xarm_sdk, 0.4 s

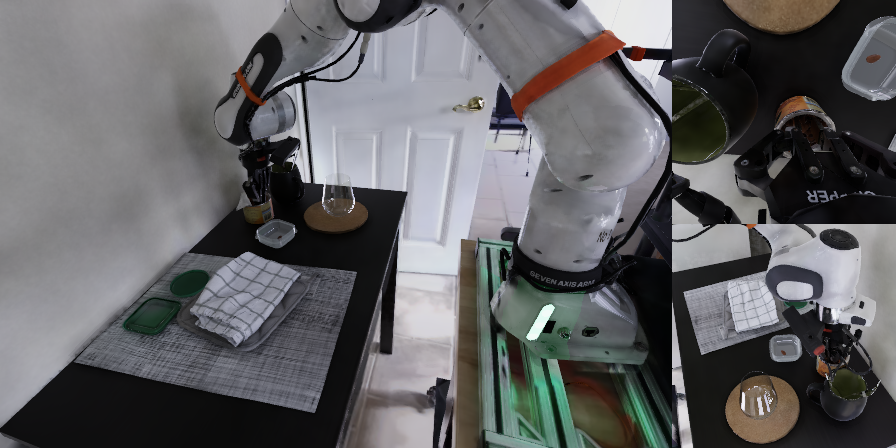R 669 -239 54, 8 1 -100, -9 100 1, 19. Camera 170 510 521, 29 -79 -54, -95 -31 -5
arm.set_servo_cartesian([669.0, -239.4, 54.1, 179.6, 4.4, -174.6])
arm.set_gripper_position(190)

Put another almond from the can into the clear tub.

arm.set_servo_cartesian([676.4, -239.4, 35.6, 179.6, 4.7, -174.7])
